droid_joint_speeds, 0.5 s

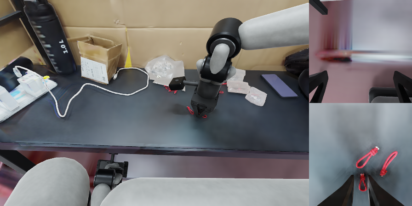R joints -96 38 -92 -108 78 64 -12, 388 -91 14, 0 0 -100, 91 -42 0, 18. L joints 39 16 3 -116 -3 44 -2, 359 246 -364, 51 9 -85, -1 -99 -11, 89. Torso joints 400. Base. Camera 64 62 392, 69 -1 -72, 0 -100 2

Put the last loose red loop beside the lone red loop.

[-0.14, 0.08, 0.01, 0.16, -0.89, -0.20, -1.04, 0.73, 0.00, 0.00, 0.00, 0.00, 0.00, 0.00, 0.00, 0.01, 0.000, 0.000, 0.000, 0.000]
